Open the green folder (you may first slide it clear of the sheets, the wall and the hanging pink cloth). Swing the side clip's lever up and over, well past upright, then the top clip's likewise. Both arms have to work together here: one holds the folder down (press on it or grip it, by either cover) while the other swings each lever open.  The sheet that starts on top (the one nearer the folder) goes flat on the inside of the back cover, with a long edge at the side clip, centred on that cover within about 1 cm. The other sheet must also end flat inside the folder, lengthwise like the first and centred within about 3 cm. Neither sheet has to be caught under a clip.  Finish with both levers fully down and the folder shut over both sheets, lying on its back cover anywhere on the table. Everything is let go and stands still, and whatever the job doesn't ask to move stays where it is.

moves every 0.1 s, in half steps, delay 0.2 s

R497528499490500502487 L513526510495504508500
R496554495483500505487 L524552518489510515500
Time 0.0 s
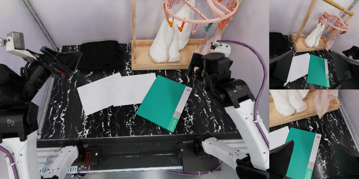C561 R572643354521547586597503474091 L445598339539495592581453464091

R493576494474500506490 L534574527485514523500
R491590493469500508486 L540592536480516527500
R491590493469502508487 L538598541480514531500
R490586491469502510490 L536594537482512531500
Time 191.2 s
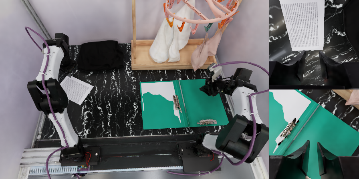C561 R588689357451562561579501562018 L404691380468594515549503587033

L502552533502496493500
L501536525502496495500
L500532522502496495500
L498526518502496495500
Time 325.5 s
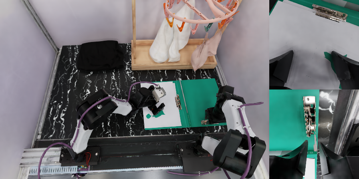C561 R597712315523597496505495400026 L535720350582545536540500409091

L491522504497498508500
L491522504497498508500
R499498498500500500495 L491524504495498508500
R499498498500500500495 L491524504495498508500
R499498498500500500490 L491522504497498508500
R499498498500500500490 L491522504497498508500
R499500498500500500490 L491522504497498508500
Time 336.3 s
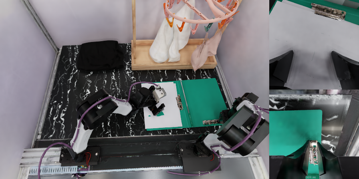C561 R622722318524597502503502400017 L536720349583544534538500408091

R470502488495494515500 L486524508495492508500
R474490489494494513500 L486522508495494508500
R481478490496494512500 L484522508495494508500
R489478494497496508500 L484524508495494508500
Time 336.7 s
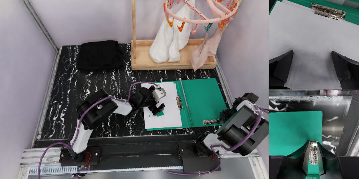C561 R621722318524597503502502400017 L536720349583544534538500408091

R498478501500496504500 L484524508495492508500
R499480503 L486524508495492508500
R501480504 L486524508495494508500
R501482504 L484524508495494508500
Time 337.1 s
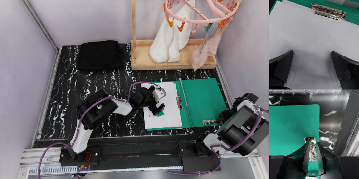C561 R619722316519598501503500400017 L536720349583544534538500408091

R504482505 L484524508495494508500
R506484504 L484524508495492508500
R507486506 L486524508495492508500
R503492503 L486524508495494508500
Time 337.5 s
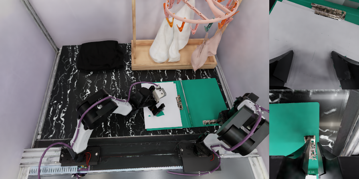C561 R619721316518598500503500400017 L536720349583544534538500408091

L484524508495494508500
L486522508495494508500
L484524508495492508500
L486524508495494508500
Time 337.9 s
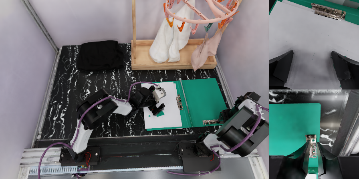C561 R619719317519598501504501400017 L536720349583544534538500408091

R503502501499500498482 L484524508495492508500
R503502501499500498482 L486524508495494508500
R503502501500500500490 L486524508495494508500
R503502501500502500494 L486524508495494508500
R503502501500502500494 L486524508495494508500
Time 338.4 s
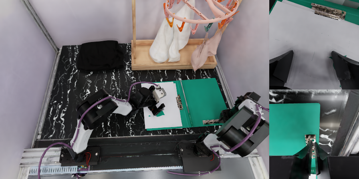C561 R619719317519598501505500400006 L536720349583544534538500408091

R501502502500500500494 L486524508495494508500
R503510501 L486524508495494508500
R503516501 L486524508495494508500
R504516500 L486524508495494508500
R503522501 L486524508495494508500
R503526501 L486522508495494508500
R503528501 L486522508495494508500
R503528501 L486524508495494508500
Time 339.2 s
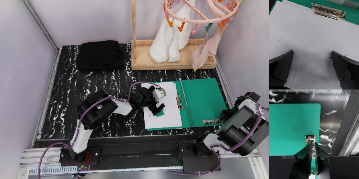C561 R619720317518598501506500400006 L536720349583544534538500408091

R503528501 L486524508495494508500
R501528502 L486522508495494508500
R501528502 L486524508495494508500
R501526502503504497494 L486524508495494508500
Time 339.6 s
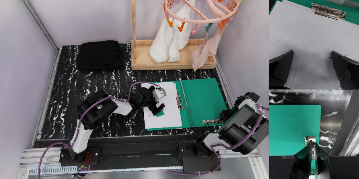C561 R620721317518598501507499400006 L536720349583544534538500408091

R501524502503504497494 L486524508495494508500
R500522500503504497494 L486522508495494508500
R500522500502506499494 L486522508495494508500
R500520500502506499494 L486524508495494508500
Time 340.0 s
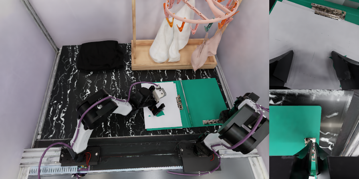C561 R620722317518598501507499400006 L536720349583544534538500408091

R500518500 L486524508495494508500
R500512500 L486524508495494508500
R498508501 L486524508495494508500
R498508501 L486524508495494508500
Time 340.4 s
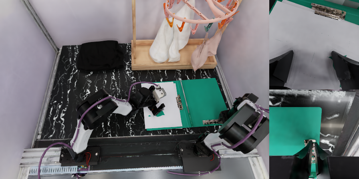C561 R620723317519598501507500400006 L536720349583544534538500408091

R498508501 L486524508495494508500
R500508500 L486524508495494508500
R500508500 L486524508495494508500
R500508500 L486522508495494508500
R498508501 L486524508495494508500
R498508501 L486524508495494508500
R498508501 L486524508495494508500
R500508500 L486524508495494508500
R499500503502502499494 L486524508495494508500
R500490506502500499494 L486524508495494508500
R498482507 L486522508495494508500
R500474504 L486524508495494508500
R497462503 L486524508495494508500
R495450504 L486524508495494508500
R495432504501500497494 L490522508495494508500
R493420503 L493522509495494508500
R499410503 L507522508495494508500
R503406501499502498494 L520522507495494508500
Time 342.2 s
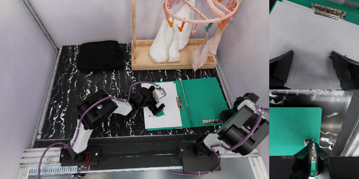C561 R620720317520598502507500400006 L536720349583544534538500408091

R506404498 L533522507497494508500
R504406494499502496494 L534522506497492508500
R498424490 L524522501495492508500
R491430488 L521522498495494508500
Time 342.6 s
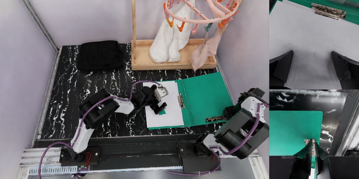C561 R621711318521598503508501400006 L539720351583544535539501408091

R489436487 L519522499495494508500
R489436487 L521522498494494507500
R489442487 L518522497496494506500
R485446489 L516522496496494506500
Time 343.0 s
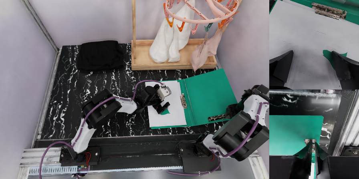C561 R622705318523597502508501400006 L543720352582545535539501408091

R483448489500500500494 L513522495496494506500
R483446489 L516522496496494506500
R482446488 L516522496496494506500
R481446490 L516522496496494506500
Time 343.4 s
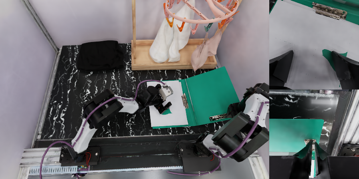C561 R622702318524597502507500400006 L545720352582545535539501408091

R481450490 L513522495496494506500
R482456492 L509522496494496507500
R482460492 L507522495494496507500
R483464494 L505522496496496506500
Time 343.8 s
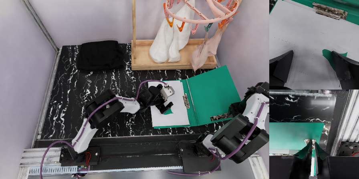C561 R622699318525597502507500400006 L547720352582545536540501408091

R483464494 L504522494496496506500
R483466494 L502522495496496506500
R483466494 L503522497496496506500
R484468493 L502522495496496506500
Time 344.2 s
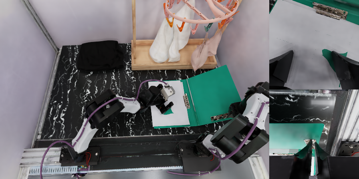C561 R622699318524597502507500400006 L547720352582545535540501408091

R491476493 L502522495496496506500
R496488495 L500522496496496506500
R502496499 L499522498496494506500
R504500500 L496522500496496506500
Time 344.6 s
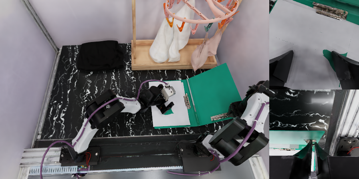C561 R619695317523597502507501400006 L548720351582545535539501408091

R505502502 L496522500496496506500
R505502502 L496522500496496506500
R505502502 L496522500496496506500
R505502502 L496522500496496506500
R505502502 L496522500496496506500
R504502500 L496522500496496506500
R504502500 L496522500496496506500
R504502500 L495522498496496506500
R501490502 L502522499496496506500
R496476500 L508522499496496506500
R491464499500500494494 L519520499496496506500
R483458496500500489494 L523522498497496508500
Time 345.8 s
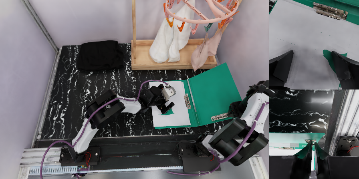C561 R619694317523597502507501400006 L549720351582545535540500408091

R473458491499500487494 L526524496497496508500
R467458487501502485494 L528524495495496508500
R464460484500504483494 L530522495495498508500
R464464484500504483494 L529522493495498508500
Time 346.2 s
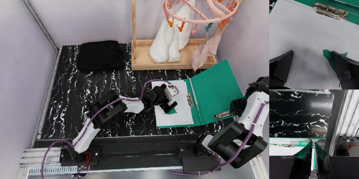C561 R619689318529595503509501400006 L553720352582545536541500409091

R470476484498506490494 L520522492497498508500
R474482482498506490494 L520522490496498506500
R476486483499508492494 L518522491496498506500
R475486486500506489494 L519522493496498506500
